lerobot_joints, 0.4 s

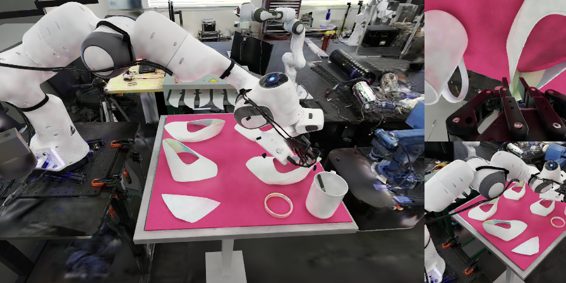R joints -11 62 3 -67 9 156 -41, 866 -126 86, 48 3 -88, -34 93 -16, 22. Camera 531 -680 632, 2 78 -63, 100 -4 0
{"j1.pos": -11.0, "j2.pos": 61.9, "j3.pos": 3.2, "j4.pos": -66.6, "j5.pos": 9.0, "j6.pos": 156.3, "j7.pos": -41.1, "grip.pos": 25}

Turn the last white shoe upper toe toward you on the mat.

{"j1.pos": -12.0, "j2.pos": 43.5, "j3.pos": 3.7, "j4.pos": -90.1, "j5.pos": 10.4, "j6.pos": 157.3, "j7.pos": -36.9, "grip.pos": 25}
